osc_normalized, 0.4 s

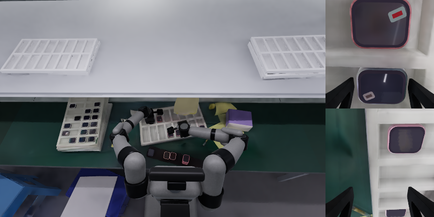R 385 -89 91, 5 -14 -99, 98 19 2, 58. L 519 156 22, 2 -17 -99, -98 -17 1, 59. Camera -109 26 1220, 52 3 -85, 2 -100 -3

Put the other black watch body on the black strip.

[-0.119, -0.343, 0.129, 0.005, 0.003, 0.007, -0.33, 0.000, 0.000, 0.000, 0.000, 0.000, 0.000, -0.33]
